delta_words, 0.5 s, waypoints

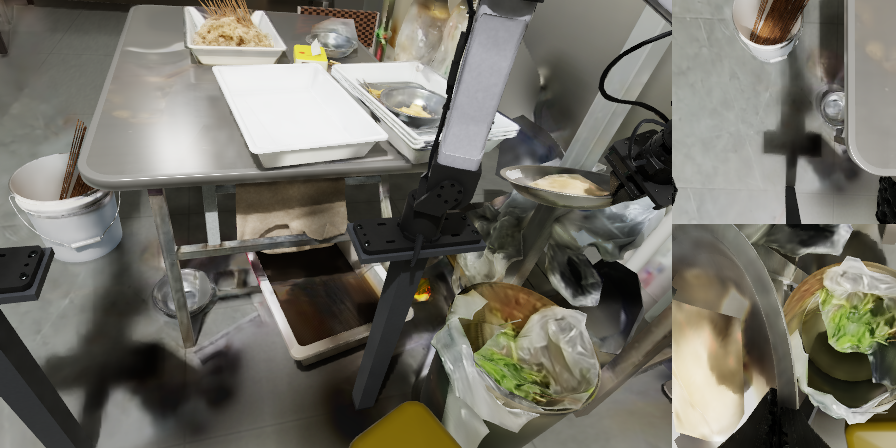R 457 306 477, 17 89 43, 36 35 -87, 4. L -537 114 576, -12 89 44, 97 0 25, 94. Camera 427, 8 64 76, 99 -12 0

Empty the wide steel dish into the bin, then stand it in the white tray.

R right 16 down 23 near 50 tipnear 6 ccw 1 tipright 3 close 4 L right 0
